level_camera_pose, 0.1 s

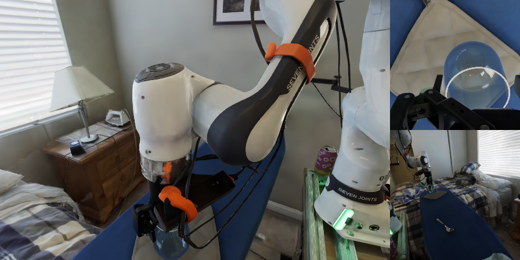R -58 384 297, -3 100 5, -80 1 -60, 88. Camera 454, -1 43 90, 100 1 0
R486596324497600505420501440088

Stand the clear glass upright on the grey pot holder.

R485589323497600504420500440088
